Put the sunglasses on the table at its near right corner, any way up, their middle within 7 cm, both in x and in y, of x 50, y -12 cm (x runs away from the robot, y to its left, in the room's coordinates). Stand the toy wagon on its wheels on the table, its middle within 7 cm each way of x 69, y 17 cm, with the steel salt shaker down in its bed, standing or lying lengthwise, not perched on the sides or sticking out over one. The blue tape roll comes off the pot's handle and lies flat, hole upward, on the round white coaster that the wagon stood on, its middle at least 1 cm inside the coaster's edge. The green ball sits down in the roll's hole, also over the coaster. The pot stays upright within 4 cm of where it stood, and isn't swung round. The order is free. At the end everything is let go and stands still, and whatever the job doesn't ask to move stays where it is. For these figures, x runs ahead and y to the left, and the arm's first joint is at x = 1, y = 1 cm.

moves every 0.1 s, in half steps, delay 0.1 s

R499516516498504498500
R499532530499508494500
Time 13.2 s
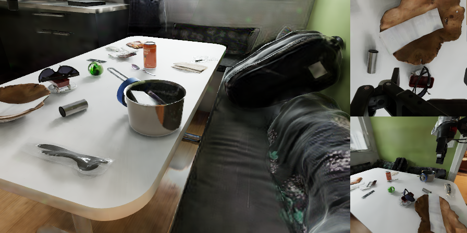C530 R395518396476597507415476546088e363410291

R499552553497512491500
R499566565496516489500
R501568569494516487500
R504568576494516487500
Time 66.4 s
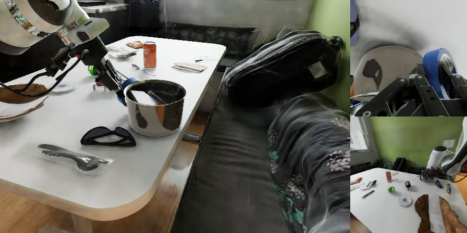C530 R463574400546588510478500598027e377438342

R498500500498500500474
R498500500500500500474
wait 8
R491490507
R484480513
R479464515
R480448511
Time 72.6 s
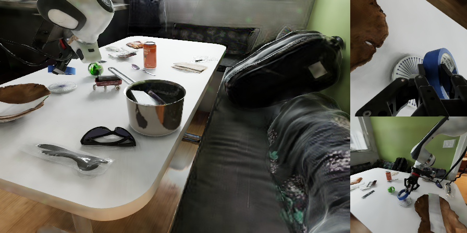C530 R394571442433568531498457590026e402449338

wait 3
R502522498
R502544498
R503556496
R505562497
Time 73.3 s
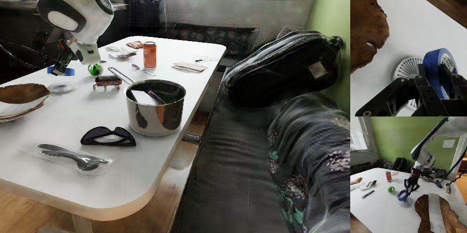C530 R393573442432567530498458591026e402451339

R507558495
R509550493501498494490
R510544491501498494490
R508548489501498494490
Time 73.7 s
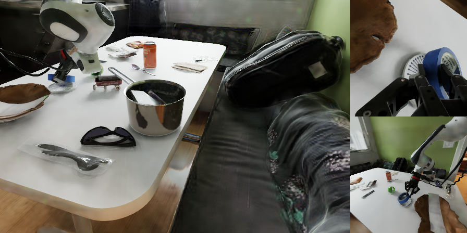C530 R393579441432567530499458591026e404455340

R508550487501498494490
R508548489501498494490
R508540491503498494477
R509528495503498492484
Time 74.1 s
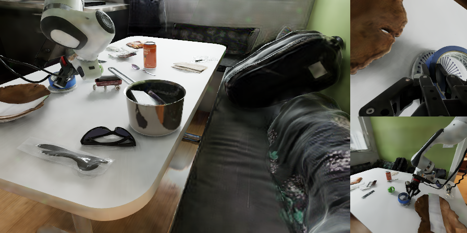C530 R393584439432567529499459591015e404457341

R509524495503498492487
R509524495503500494487
R509524495503500494487
R509516497503500494517
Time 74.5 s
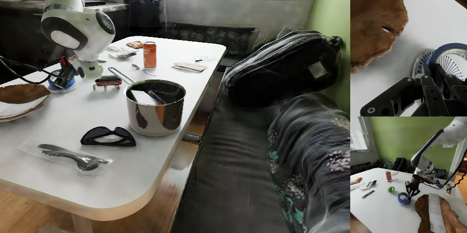C530 R393584439432567529499459591013e404457341

R508510499503500494517
R508506501501500494525
R506498503501500496516
R504494503501498496507
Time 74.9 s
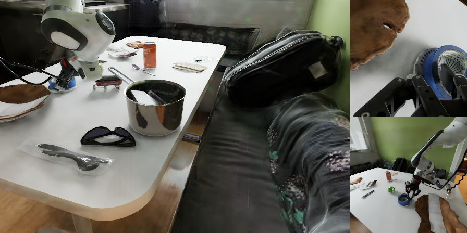C530 R393585440432568530499459591035e404457341

R504496503
R502496500
hold
hold
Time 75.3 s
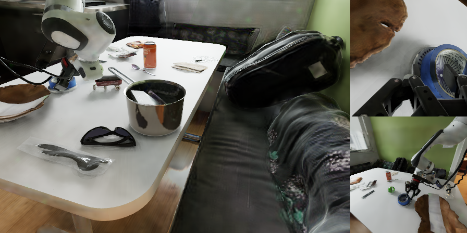C530 R394585440433568530498458591039e404457341

hold
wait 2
R503498496
R503498496
R503498496
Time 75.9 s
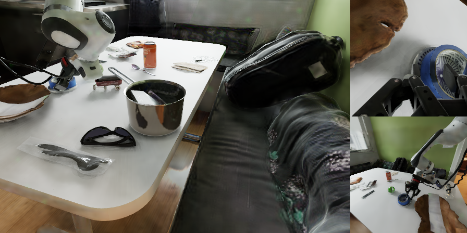C530 R394585440433568529497458591039e404457342

R501496496
R500498498
hold
R499500496
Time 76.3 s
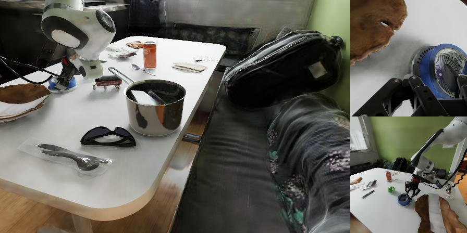C530 R394585440433569529497458591039e404457342

R497500495
R497500495
R497500495
R499500496
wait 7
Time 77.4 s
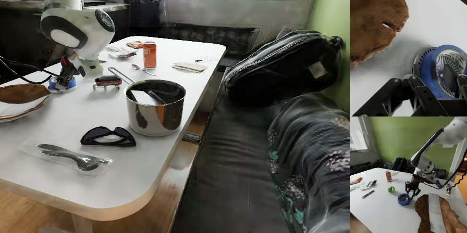C530 R394584440434569529497458591039e404456341

R511480496
R522458491
R531442507504496487500
R533432522508492475500
R526442541508486463500
R517458554508484455500
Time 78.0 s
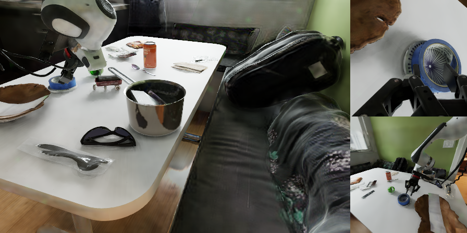C530 R400576443440574530490455589039e401451340

R512476563506482450509
R509486568506482450509
R514492573504482452517
R522496577504482452510
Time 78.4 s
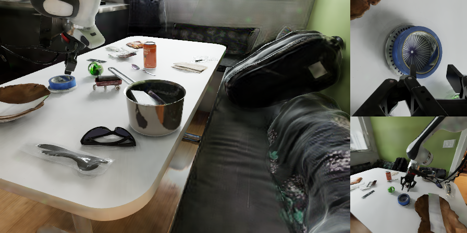C530 R401572450456585529471456585049e393448342

R525500579504482452521
R527504584504482452513
R526508586502482454522
R526514589500480453512
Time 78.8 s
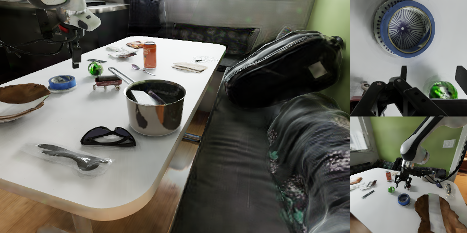C530 R404569459477593527451465580071e385448347

R525518591498480453515
R525520591497482455508
R520524574498486465505
R517524566497488471500
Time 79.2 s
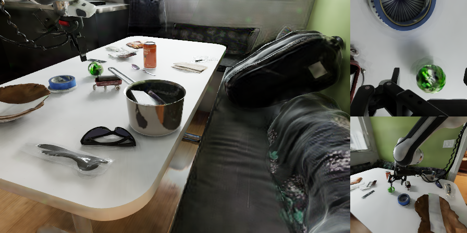C530 R407567471499597525435480573087e377453352

R519524558496490475500
R520522552496492477500
R514522547493492479500
R508522538494494485500
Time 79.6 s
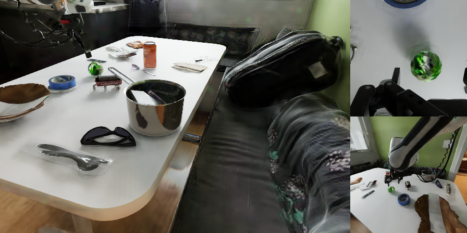C530 R409567476509596526429488569087e373458355

R507522534494496487500
R507522530494496487500
R507522530492496487500
R505522529492496487500
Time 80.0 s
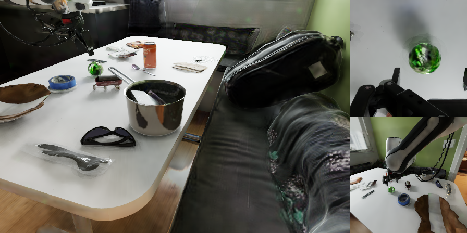C530 R411566480515596525426494567087e371461357

R502522527494498489500
R501524520495498493500
R500526514497500495500
R501526508
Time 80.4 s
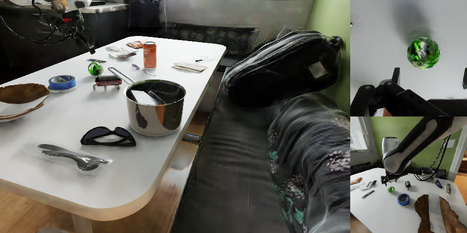C530 R411566482519595525424498565087e370464358

R501524508
R501524508
R498520510
R500510512
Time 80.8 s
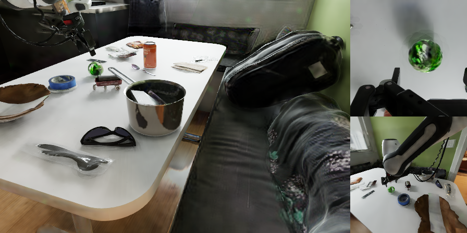C530 R411569482519595523425499566087e370466359

R500500510
R501492506
R500492502
R500494498
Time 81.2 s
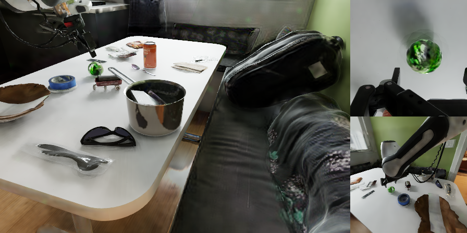C530 R411570484520595523425500566087e370469359

R499498496
R499500496
R499500496
R499500496
R499500496
R499500496
R499500496
R499500496
R499500496
R499500496
R499498496
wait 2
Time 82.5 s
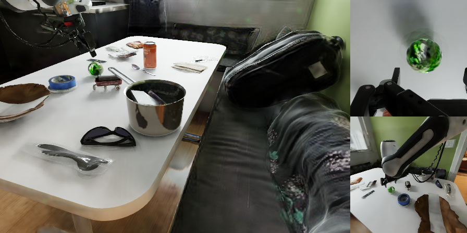C530 R411570483520595523425500566087e370469359

R498496498
R498496498
hold
hold
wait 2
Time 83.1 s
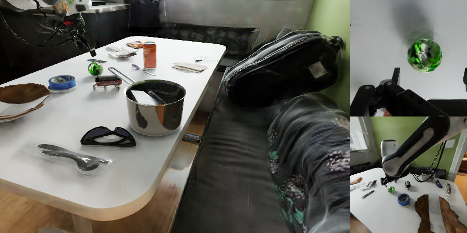C530 R411569483520595523425500566087e370468359

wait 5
R507522509
R512544514
R517566521
R522584528
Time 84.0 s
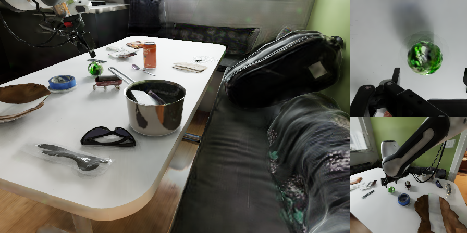C530 R411572482520596522425501566087e370470360

R523580534
R522572538
R518554538
R514540537
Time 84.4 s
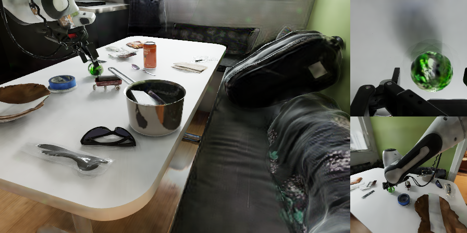C530 R413581483520596521425501566087e372477361

R511528532
R508522528
R507516521
R505514517
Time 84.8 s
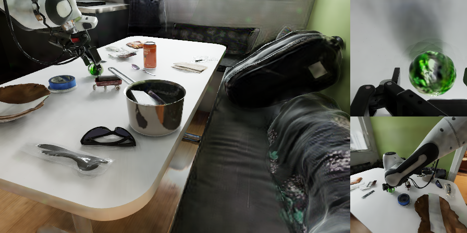C530 R414584486521595523424501565087e373483362

R504512513
R504512511
R502512511
R504506515
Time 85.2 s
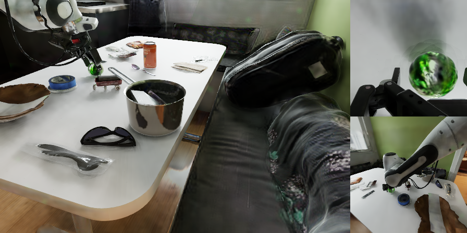C530 R414586485520595522425501566087e373485362

R501494520504500501460
R498482522504500501460
R497478520504500501460
R496482513502500500460
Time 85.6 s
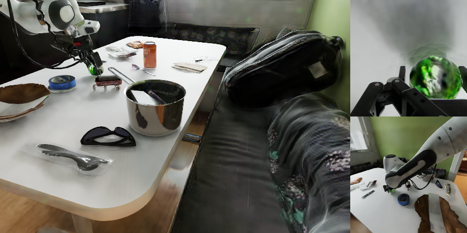C530 R415588486520596522425501566070e374488362

R497490506502500500460
R500496502502500500460
R500500500500500502460
hold
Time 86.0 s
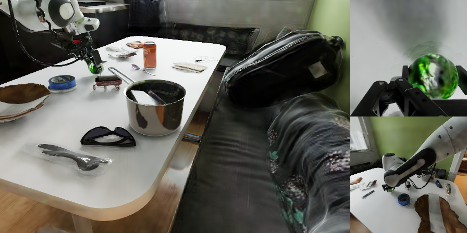C530 R415586487520595522425500566066e374489362

hold
hold
hold
R498470500
R498442500500500500490
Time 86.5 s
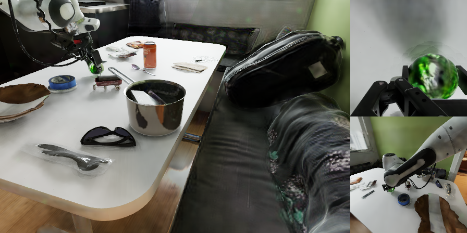C530 R415586487520595523425500566066e374489362

R499396496500506500490
R497358491498512502490
R489338468496522501490
R479332446494528501490
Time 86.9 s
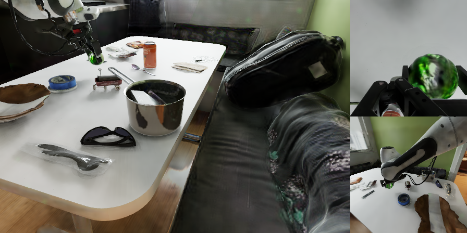C530 R415570491520595525427498569066e373480361

R459358406492532501490
R443384371492534501490
R453432379492526501490
R455466371492522501490
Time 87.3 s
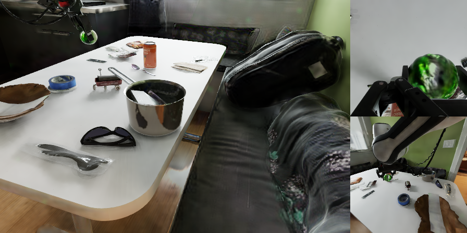C530 R410552486522595521436498577066e368464358

R461488372494518499490
R461498370496518497490
R468498387499514496490
R464506388499516496490
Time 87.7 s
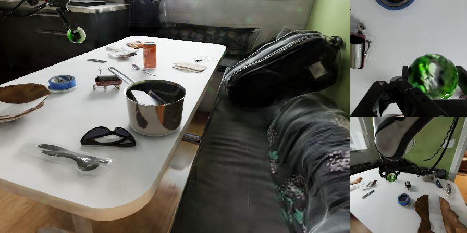C530 R404550473523596517443499582066e362450352

R464516388501518496490
R462526386501518496490
R470522402501514496490
R476536415501514496490
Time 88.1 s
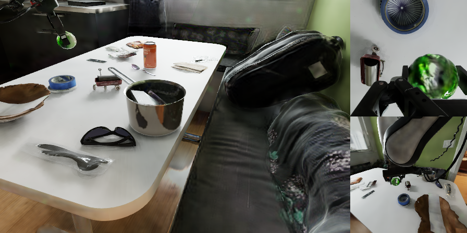C530 R398554463524596514450500587066e357443348

R484552428503516496490
R488568437503518496490
R493556448503514496490
R500564462503512494490
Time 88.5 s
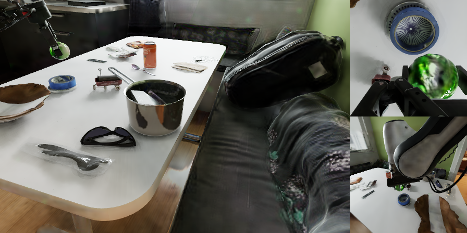C530 R394562455525596512458500591066e354442347

R504564474503510494490
R505564481503508494490
R507556485503506494490
R504546487503504496490
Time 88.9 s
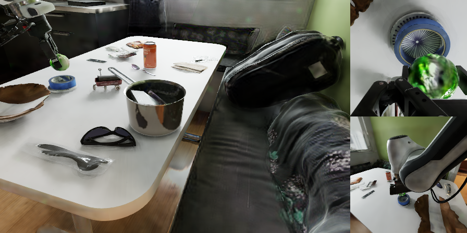C530 R394574452526596510462501593066e353446350

R502536490
R501528492
R499522496
R498514498
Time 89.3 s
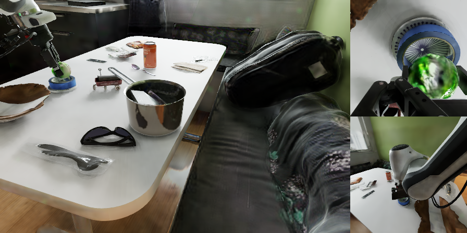C530 R395579451527596510463501593066e352449351

R498514498
R498514498
R496516497
R496516497
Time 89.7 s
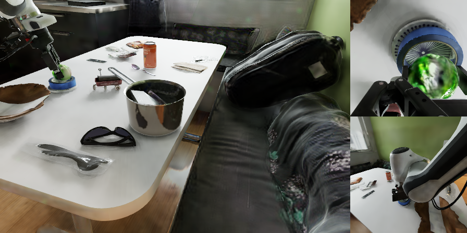C530 R395581451528596510463501593066e352450352

R498516498
R498510498
R500506498
hold
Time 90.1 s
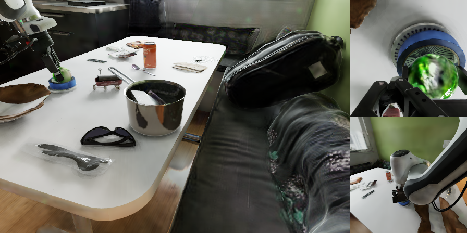C530 R394583450528596510462501593066e352452353

hold
hold
R498500498504502501522
R499500496502502500522
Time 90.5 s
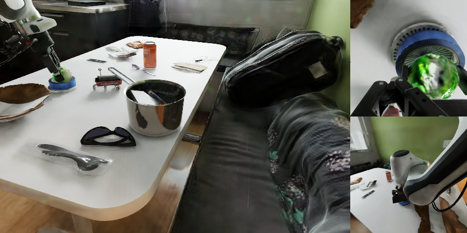C530 R394583451528595510463501593066e352452353

R499502494502502500522
R499502492500502500514
R500502490500500500505
R499502492
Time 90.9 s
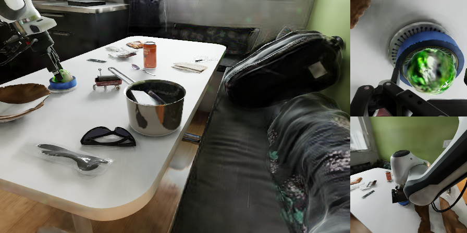C530 R394583451528595511464500593088e352452353

R499500494
R499498496
R498496498
R498496498
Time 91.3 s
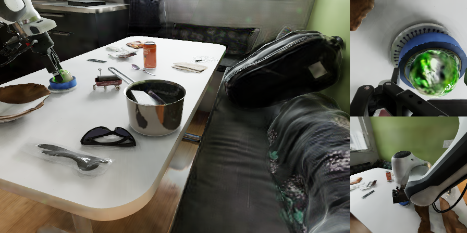C530 R394583450528595511464500593088e352451352

R498496498
R498496498
R493478495
R487460494
R481426491
R480400486
R485382481
R490372478
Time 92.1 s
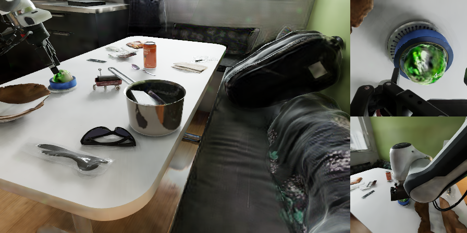C530 R392574452527595513463497593088e351446349

R498388477494500497500
R504408478494500497500
R508446479494500497500
R509474483494500497500
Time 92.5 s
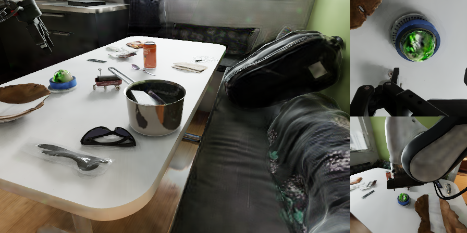C530 R390558451526596514464497593088e350437343

R509492485495500495500
R508500489495500495500
R510498491495500495500
R509496493495500495500
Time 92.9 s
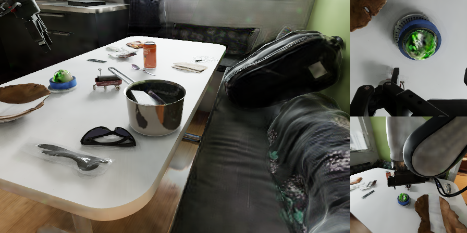C530 R390557449526596513464498593088e351435341

R509496497497500495500
R504496501
R502496502
R500496502
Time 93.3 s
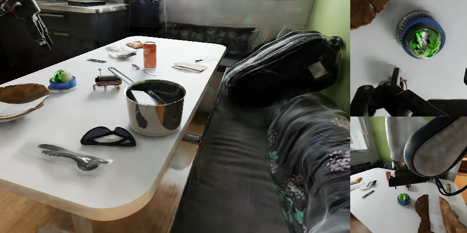C530 R391556448528595511463500593088e351435341

R501496504
R501498504
R501498504
hold
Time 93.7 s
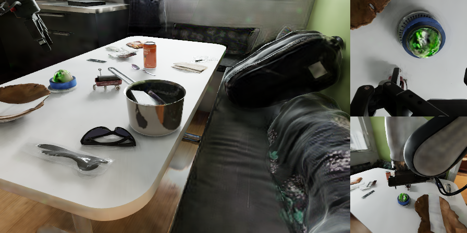C530 R391556448528595511464500593088e350435341

hold
hold
hold
hold
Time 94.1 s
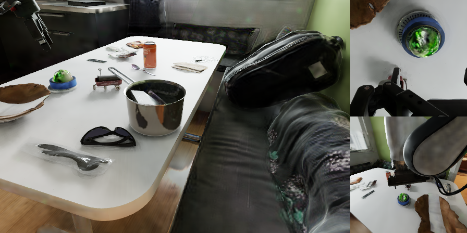C530 R391556449528595511464500593088e350435341

hold
hold
hold
hold
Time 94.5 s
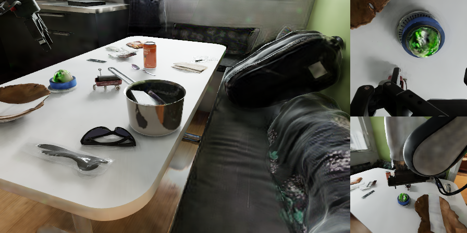C530 R391556449528595511464500593088e350435341

hold
hold
hold
hold
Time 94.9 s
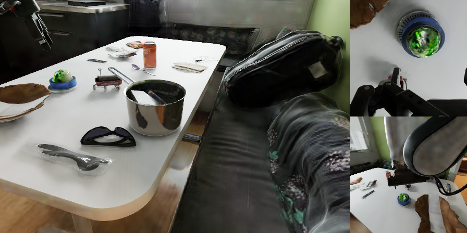C530 R391556449528595511464500593088e350435341

done
